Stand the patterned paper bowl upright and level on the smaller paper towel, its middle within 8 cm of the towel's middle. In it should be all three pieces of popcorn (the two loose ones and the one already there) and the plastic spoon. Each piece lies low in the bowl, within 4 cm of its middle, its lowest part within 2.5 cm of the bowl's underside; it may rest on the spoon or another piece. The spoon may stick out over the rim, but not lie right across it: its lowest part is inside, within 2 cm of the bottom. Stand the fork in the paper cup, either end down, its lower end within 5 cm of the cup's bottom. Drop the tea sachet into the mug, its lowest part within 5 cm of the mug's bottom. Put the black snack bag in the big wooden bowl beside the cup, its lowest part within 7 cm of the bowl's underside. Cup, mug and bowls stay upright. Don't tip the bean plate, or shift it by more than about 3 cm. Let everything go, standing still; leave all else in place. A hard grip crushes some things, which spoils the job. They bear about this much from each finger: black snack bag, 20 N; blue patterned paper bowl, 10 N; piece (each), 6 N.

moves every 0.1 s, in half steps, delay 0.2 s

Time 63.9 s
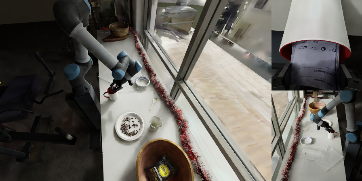C551 R448678398425562475531500405054

R497508499
R498502501500500500514
R498502501500500500508
R500500500500500500508
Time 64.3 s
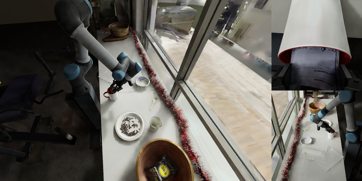C551 R448679398425561475531500405054

hold
hold
hold
hold
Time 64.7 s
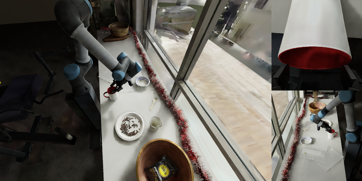C551 R448679398425562475531500405062

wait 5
R500488500
R500476500
R500474500
R502480499500500500461
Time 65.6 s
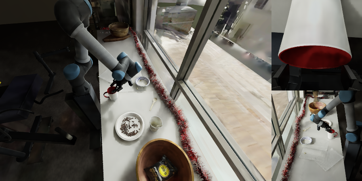C551 R447678398425561475531500405062

R502484499500500500461
R503484498509488504462
R503486498517476509477
R504488500523468512491
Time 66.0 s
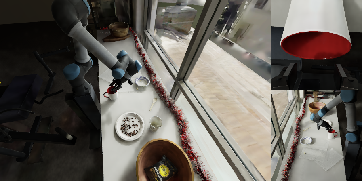C551 R447675398425561475532501405038

R504488500523468512500
R504488500523468512500
R503488498523466512500
R503490501513478506500
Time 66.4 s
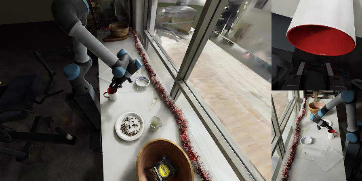C551 R447673398425559470548516414022

R503494501505490501500
hold
hold
hold
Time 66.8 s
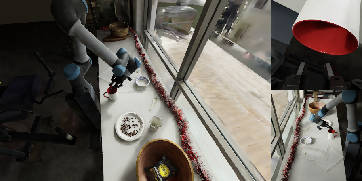C551 R447672398427558465557525422022

R504498500
R514500504505494501500
R529504506511486503500
R545506511516476504500
R562508515519468505500
R573510523523460508500
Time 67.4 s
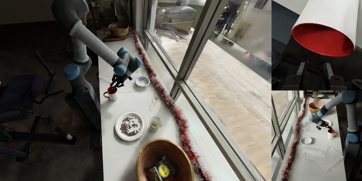C551 R450672399428559464561529426022

R584514530527454510500
R592516537528448512500
R600518547529444514500
R605520555530440517500
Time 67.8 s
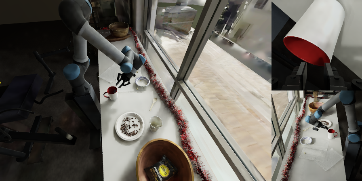C551 R463674403435562455575541448022

R607524566530436520500
R607526575531434522500
R604526586529432523500
R601528592526432525500
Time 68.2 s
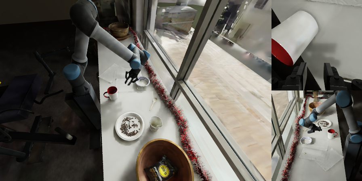C551 R482678413447565445582556488022

R595528598524432526500
R588530602521432525500
R578530605519434526500
R569530606515438526500
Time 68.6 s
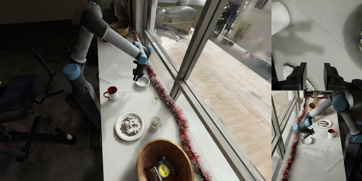C551 R500682430463568436568567531022

R561528603512442525500
R551526598511448524500
R542526589509452520500
R533522578507460517500
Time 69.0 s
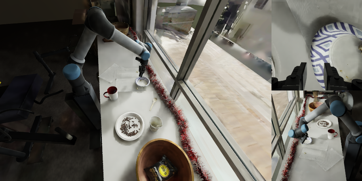C551 R512687448477569432539571559022

R528520565505466513500
R519514549503476510500
R512510530501484506500
R505506513499494503500
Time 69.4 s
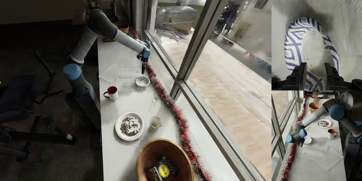C551 R517691462487571430516571569022

R503504505
R502502503
hold
hold
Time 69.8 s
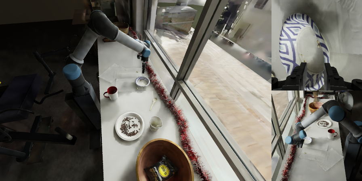C551 R518692464489570430511571570022

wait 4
R502514499
R502524499
R503534498
R502532496
R502532496
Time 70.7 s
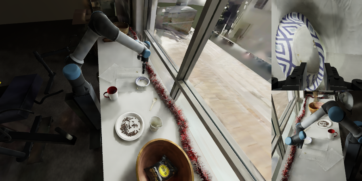C551 R519694465489570430511571570022

R500526488
R497526479
R496524472
R494526473
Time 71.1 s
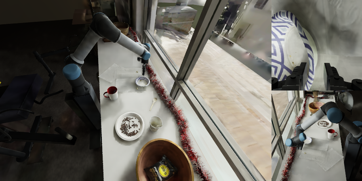C551 R519699464489570430511571570022

R496518481
R497512486
R499508489
R498510488
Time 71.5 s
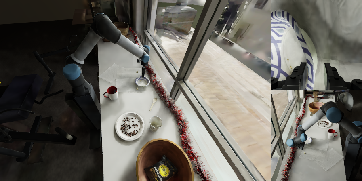C551 R519703461489571430511571570022

R498510488
R497508490
R498504492
R497502495501500502494
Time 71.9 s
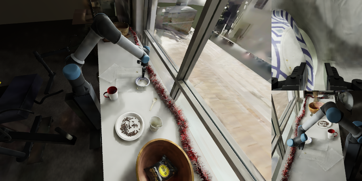C551 R519704460489571430511571570022

R497502495501500502494
R499500498500500500495
hold
hold
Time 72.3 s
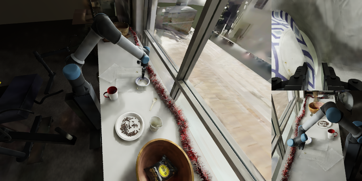C551 R518705459489571430511571570016

hold
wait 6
R500500500500500500495
R500500500500500500495
R500500500500500500495
